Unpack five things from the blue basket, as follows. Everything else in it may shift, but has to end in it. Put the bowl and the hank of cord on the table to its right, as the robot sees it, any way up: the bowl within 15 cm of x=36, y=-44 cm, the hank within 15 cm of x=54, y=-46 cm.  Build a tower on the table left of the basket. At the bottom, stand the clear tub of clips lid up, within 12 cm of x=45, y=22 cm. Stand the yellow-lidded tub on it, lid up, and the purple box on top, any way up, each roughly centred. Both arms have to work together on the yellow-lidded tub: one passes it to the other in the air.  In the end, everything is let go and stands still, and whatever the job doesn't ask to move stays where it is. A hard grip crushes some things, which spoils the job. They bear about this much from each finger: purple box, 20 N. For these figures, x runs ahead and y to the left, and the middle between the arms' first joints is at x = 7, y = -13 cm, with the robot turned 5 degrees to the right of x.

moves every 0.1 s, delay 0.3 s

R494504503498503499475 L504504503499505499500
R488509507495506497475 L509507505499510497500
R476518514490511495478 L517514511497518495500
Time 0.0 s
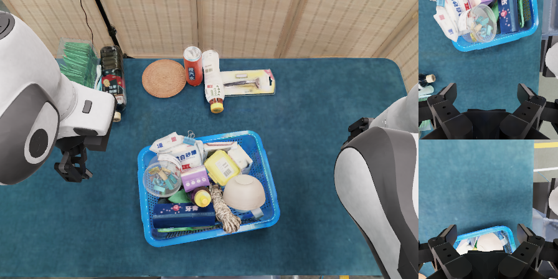C567 R565635290500600500493500400085e557550174 L440638300498600496492496400085e433549186

R469523520488515493487 L521518514496525493500
R461528525485519491500 L525521517495527492500
R458531527483521490500 L525521517496528492500
R457531529482521490500 L525520516496528492500
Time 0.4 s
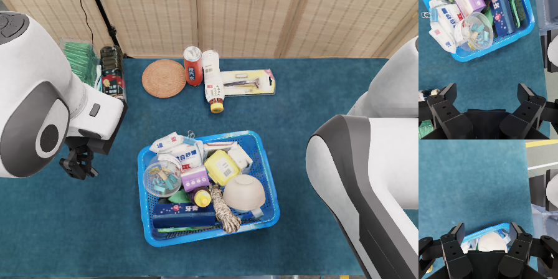C567 R557642294506599488477490403060e556546189 L446644303502600492466493406085e431547193

R458531530482521490500 L525520516496528492500
R458529527483521490500 L524521516495528492500
R458529526483521490500 L523522515495529492500
R466527518485519491500 L520524510495529492500
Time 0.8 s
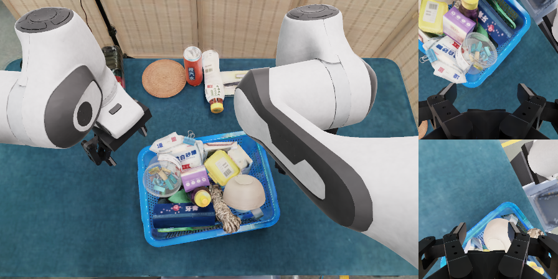C567 R538657304511591461445472421060e555545224 L457653309508598483429494430085e431543211

R474525511486517492500 L517525507496528492500
R486520497489514494500 L511524500496524492500
R494518488490511495500 L506523496497521493500
R500514486494508496500 L501517495498515496500
